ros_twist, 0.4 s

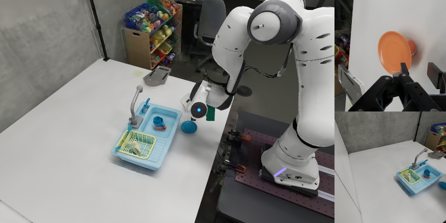R 460 -222 103, 22 -68 -70, -24 66 -71, 36. Camera 295 543 907, 27 -62 -74, -92 -40 0

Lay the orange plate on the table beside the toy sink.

twist: {linear: {x: 0.000, y: 0.000, z: -0.001}, angular: {x: 0.00, y: 0.00, z: 0.00}}
gripper: {position: 0.036}
